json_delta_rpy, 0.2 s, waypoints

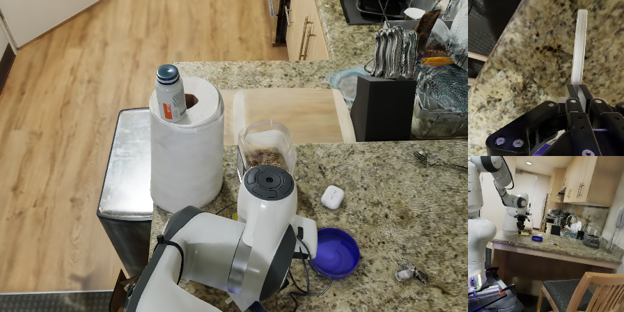R 425 184 66, 1 0 -100, 20 98 0, 9. Camera 134 7 903, 46 40 -80, 66 -75 1

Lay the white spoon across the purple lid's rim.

{"arm": {"position": {"x": 48.8, "y": -23.8, "z": 30.4}, "rotation": {"roll": 0.1, "pitch": 0.7, "yaw": 0.6}, "grip": 0.00}}
